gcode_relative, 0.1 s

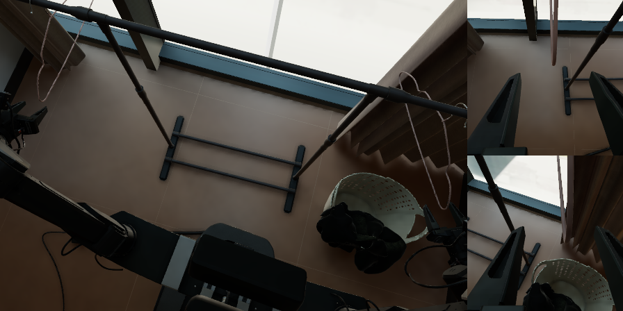R 352 -450 928, 84 42 -35, 45 -89 0, 62. L 250 664 954, 81 7 -58, 9 -100 0, 62. Camera 100 31 1821, 23 8 -97, 33 -94 0

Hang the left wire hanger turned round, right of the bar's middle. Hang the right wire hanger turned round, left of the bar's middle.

T1 G91 G1 X-5.1 Y-0.6 Z1.5 A0.0 B0.0 C0.3 S61.5
T2 G91 G1 X0.0 Y0.0 Z0.0 A0.0 B0.0 C0.0 S62.3
